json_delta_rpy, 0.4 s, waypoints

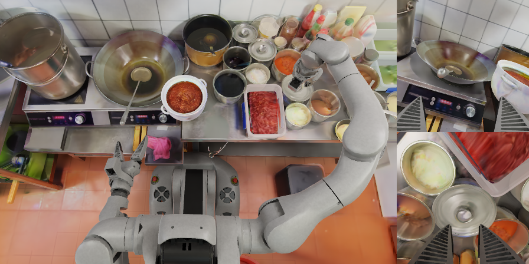R 619 -458 426, 27 -23 -94, 65 76 0, 43. L 357 257 363, 94 -1 -35, 11 -95 30, 119. Camera 17 -27 1405, 35 1 -94, 2 -100 0

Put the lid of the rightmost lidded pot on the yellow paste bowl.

{"right": {"position": {"x": 14.2, "y": -9.2, "z": -51.7}, "rotation": {"roll": 0.6, "pitch": 0.1, "yaw": 0.6}, "grip": 0.37}}
